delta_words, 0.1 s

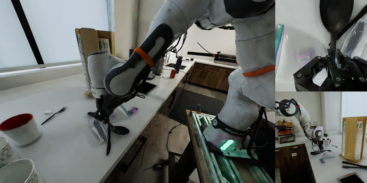R -137 394 364, 0 100 0, -54 0 -84, 20. Camera 425, 4 48 88, 100 -9 0

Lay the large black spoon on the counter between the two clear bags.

R left 5 down 3 cw 1 close 20
